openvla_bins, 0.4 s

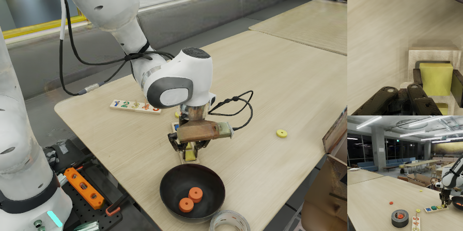R 51 124 783, 0 80 60, -98 11 -15, 31. Camera 602, 0 -79 -61

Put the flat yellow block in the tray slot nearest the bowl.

128 130 129 129 128 129 128
